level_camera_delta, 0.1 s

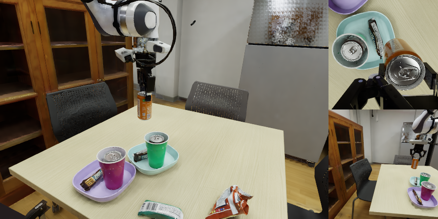R -67 230 728, -2 100 3, -40 -3 92, 58. Camera 481, 1 36 93, 100 -2 0

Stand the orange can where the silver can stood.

R443504548497501498460
